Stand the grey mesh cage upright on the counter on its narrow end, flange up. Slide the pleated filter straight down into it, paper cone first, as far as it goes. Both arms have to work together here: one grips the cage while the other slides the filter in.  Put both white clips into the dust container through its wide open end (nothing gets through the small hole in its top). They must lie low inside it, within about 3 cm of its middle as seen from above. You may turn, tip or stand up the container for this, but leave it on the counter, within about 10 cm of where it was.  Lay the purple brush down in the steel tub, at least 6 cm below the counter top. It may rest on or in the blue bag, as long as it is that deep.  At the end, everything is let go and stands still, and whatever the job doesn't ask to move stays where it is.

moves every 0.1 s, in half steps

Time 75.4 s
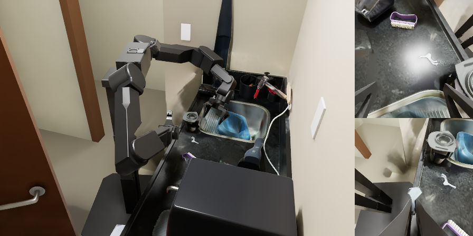C534 R491708522509558581599500489007e466648416 L546709548457577453426500567099e539640628

R486498499 L496504496
R492496501 L498504498
R494496500
R494494500 L498504502
R494496500
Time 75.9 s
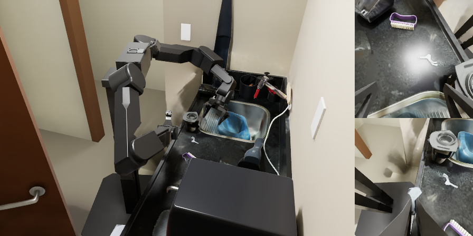C534 R490708522509558581599501489007e466648416 L546710548457577453426499567099e540640628

R496496498
hold
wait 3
B501499494
B502497489
B503496484
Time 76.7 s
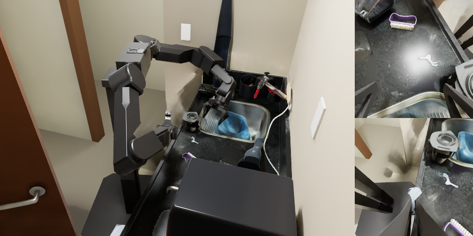C534 R489708522509558581599501488007e465647415 L545710547456577453426499568099e540640627

B504494481
B504494480
B504493480
B504493480
B504493480
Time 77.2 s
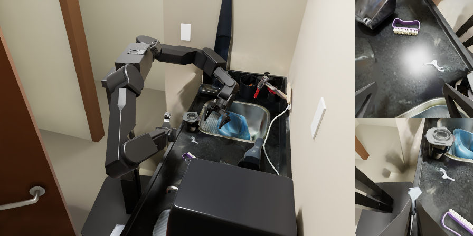C534 R489708517513558581599501484007e459647412 L546710539454577455430499571099e545640620

B504493480
B504493480
B504493480
B504493480
B504493481
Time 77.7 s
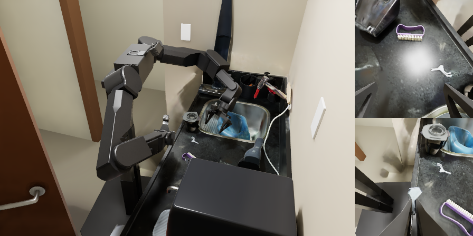C534 R488708511517558580598501479007e453647408 L546710531452577458433499575099e549640611

B504494481
B504494481
B504494480
B504493480
B504493480
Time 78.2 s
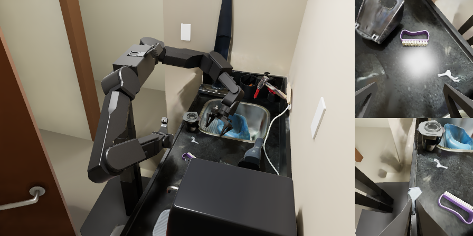C534 R487708507520558579597501475007e448647405 L546710524450577460437499577099e552640604

B504493480
B504493480
B504493480
B504493481
B504493481
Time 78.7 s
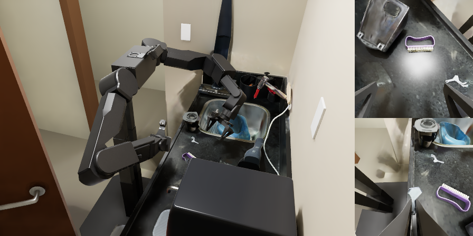C534 R485708501525558578595501469007e441647401 L545710515448577463441499581099e556640595

B504494481
B504494480
B504494480
B504493480
B504493480
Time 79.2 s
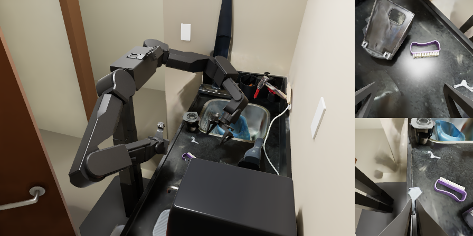C534 R484708497528558577594501465006e435647399 L544710508446577465444499583099e558640587

B504493480
B504493480
B503495486
B502497492
hold
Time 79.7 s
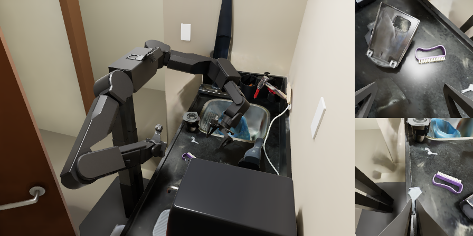C534 R482708492532558575592501461006e429647397 L543710500445577467448499586099e560640579

hold
hold
hold
L506486476494508507500
L511472455491518514500
L517482421494516511500
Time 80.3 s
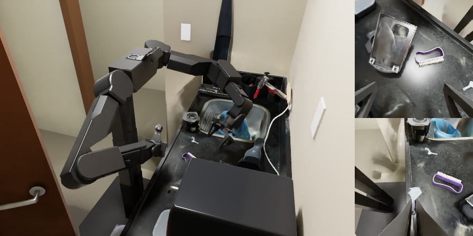C534 R482708492531558575592501461006e429647397 L544707497438573472458500591099e560640572

L521506415499516503500e488474372
L518512423500516500500e479454367
L526536451510514481500
L522552468511508479500
L510556477509506484500
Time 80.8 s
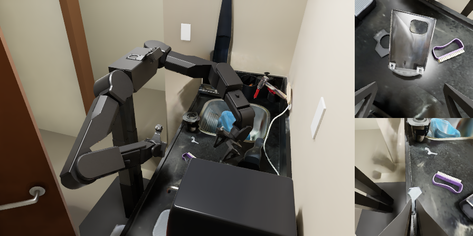C534 R482708492532558575592501461006e429647397 L548712481442579482473502596099e556634547

L503546480506502489500
L498542488505502492500
L494542496505502492500
L491538499504502494500
L489530498503502497500
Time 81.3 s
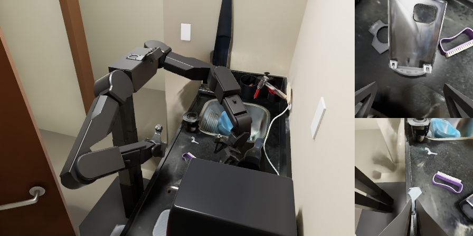C534 R482708492532558575592501461006e429647397 L548718479448584486476502597099e553636541

L491530499
L491528499503500497500
L492530501505500496500e491508482
L489526498504502499500e491506482
L495520498
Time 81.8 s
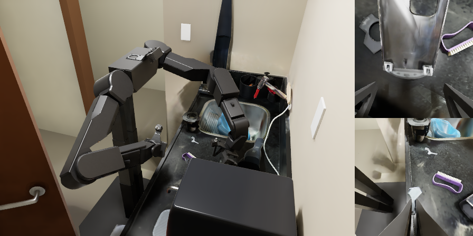C534 R482708492532558575592501461006e429647397 L547722478451587489479501598099e552637539

L499512496
L501508502
L500508500
L498508501
L498508501
L496508501
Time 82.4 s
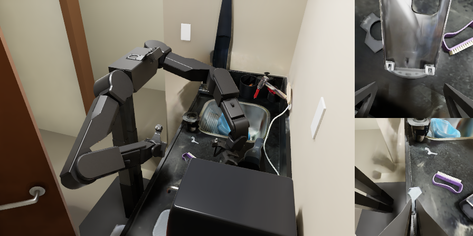C534 R482708492532558575592501461006e429647397 L547723478452587489478501598099e551637538

L496508501
L496506501
hold
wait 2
L494512496
L493522492
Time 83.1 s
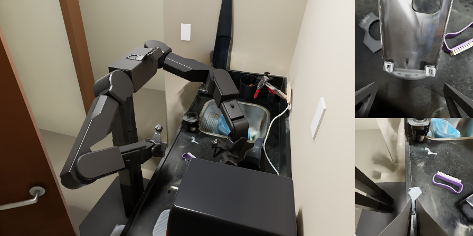C534 R482708492532558575592501461006e429647397 L547724478452587489478500597099e551638538

L491522493
L497518497
L504514500
L503514503
L499514503
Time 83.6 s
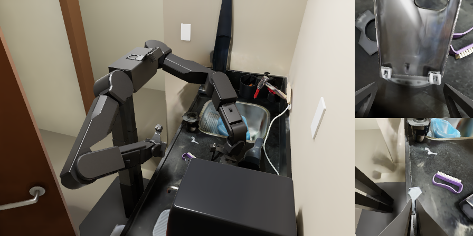C534 R482708492532558575592501461006e429647397 L545729477451586489477500597099e549641536

L497514499
L500510500
L500508500
L501506502
L501506502
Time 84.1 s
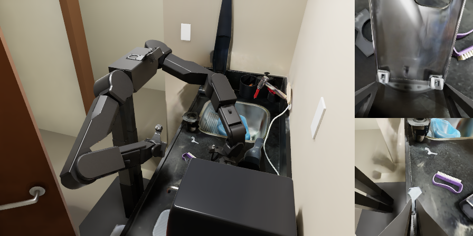C534 R482708492532558575592501461006e429647397 L544731477451586489478500597099e549643535

hold
hold
hold
hold
hold
hold
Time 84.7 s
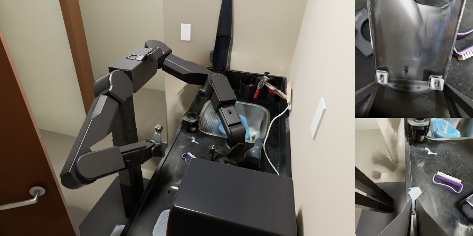C534 R482708492532558575592501461006e429647397 L544731477451587489478500597099e549643535

hold
L499498498
L497498499
L495498498
L490498497
L486498497
L481498496
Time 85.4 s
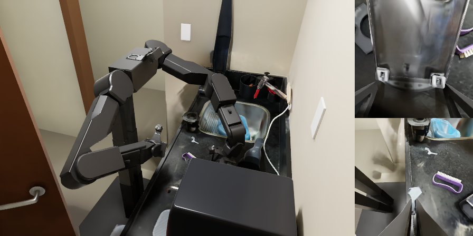C534 R482708492532558575592501461006e429647397 L545731477454588489477500597099e549643535

L477500496
L480500497
L480498497
L477498496
L475498497
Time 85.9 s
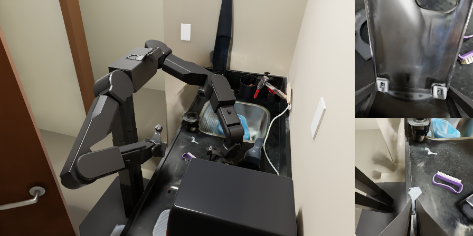C534 R482708492532558575592501461006e429647397 L542732476454588489477500597099e549644536

L476498499
L480498499
L480498497
L480498497
L480498497
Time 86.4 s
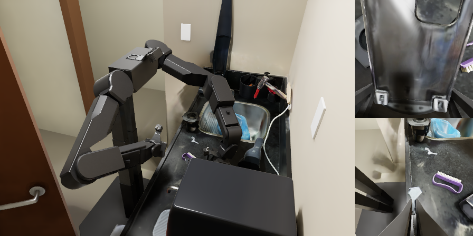C534 R482708492532558575592501461006e429647397 L538732475453588489478500597099e549645536

L487498499
L489496500
L492496501
L492496501
L492498501
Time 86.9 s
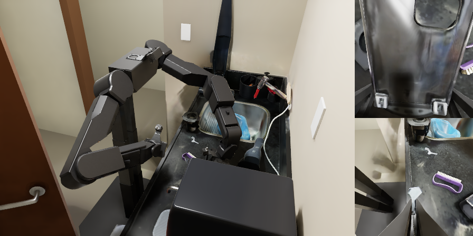C534 R482708492532558575592501461006e429647397 L537732475453587489478500598099e549646536

L494498502
hold
hold
L503502503
hold
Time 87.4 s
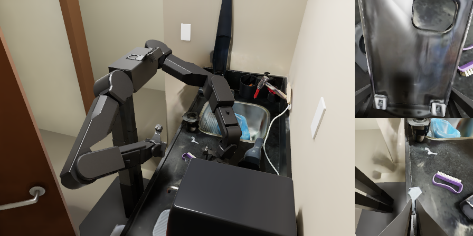C534 R482708492532558575592501461006e429647397 L537732475452587489478500598099e549646537

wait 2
R500502500500502500490 L502500499500500500492
L500500500500500500492
L503502501499500498485
L502500499500500500485
L501500502500500500492
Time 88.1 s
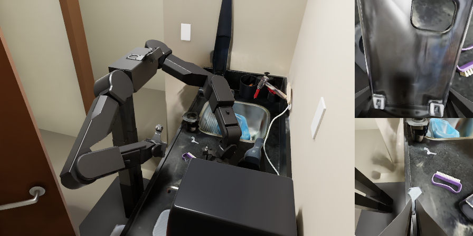C534 R482708492532558575592500460006e429647397 L537732475452587489478500598092e549646537

L502502499500500500492
L502500499500500500492
hold
R525506488506508498495 L500476500500498500490
R550512474510518494495 L500450500500496500490
